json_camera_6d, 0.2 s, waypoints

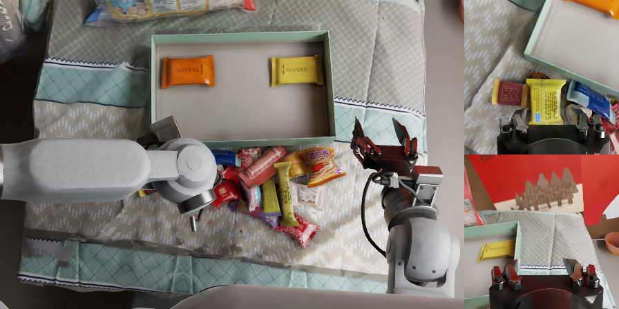R 262 -61 1103, -7 -69 72, 99 3 12, 69. L -87 48 1166, -5 8 100, 91 -41 8, 68. Camera 1176, 0 -21 -98
{"right": {"position": [0.262, -0.061, 1.103], "rotation": [0.105, -0.727, -0.678, 0.992, 0.030, 0.121], "gripper": 0.069}, "left": {"position": [-0.087, 0.048, 1.166], "rotation": [-0.414, -0.909, 0.049, 0.909, -0.410, 0.077], "gripper": 0.068}}

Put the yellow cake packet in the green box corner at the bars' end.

{"right": {"position": [0.262, -0.061, 1.103], "rotation": [0.104, -0.728, -0.678, 0.992, 0.030, 0.120], "gripper": 0.069}, "left": {"position": [-0.088, 0.051, 1.172], "rotation": [-0.413, -0.909, 0.052, 0.909, -0.408, 0.080], "gripper": 0.067}}
